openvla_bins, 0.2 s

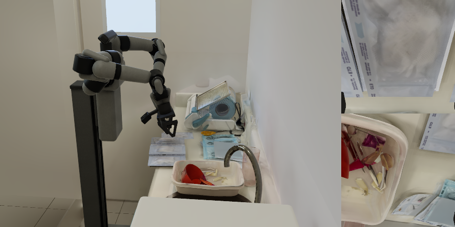R 2 73 1568, 26 89 38, -16 -35 92, 89. L -15 82 1911, 26 91 32, 2 -34 94, 82. Camera 829, 0 -94 -34

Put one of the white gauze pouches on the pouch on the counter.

128 128 128 128 128 128 252 128 131 130 128 128 128 233
